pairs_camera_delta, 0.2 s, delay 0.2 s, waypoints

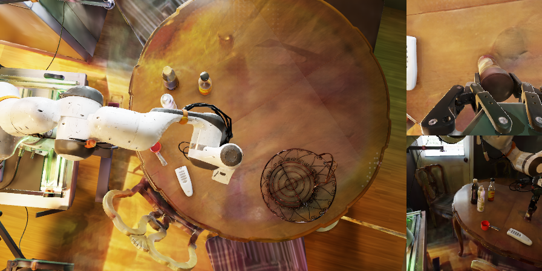R 89 105 1342, 0 12 99, 91 -42 5, 49. Camera 1444, 0 -12 -99

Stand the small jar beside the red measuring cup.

position x=+0 y=+2 z=+0 rotation rx=-0.1 ry=+0.1 rz=-0.2 grip=-40
